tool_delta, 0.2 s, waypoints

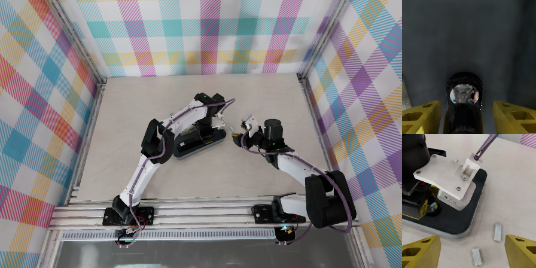R 153 828 491, -63 43 64, 72 1 70, 54. L 4 913 515, -3 100 -3, 43 -1 -90, 44. Camera 951, -1 87 50, 100 1 0

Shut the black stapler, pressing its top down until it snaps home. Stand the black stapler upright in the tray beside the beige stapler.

R500500499500500500501 L499500465505511501501
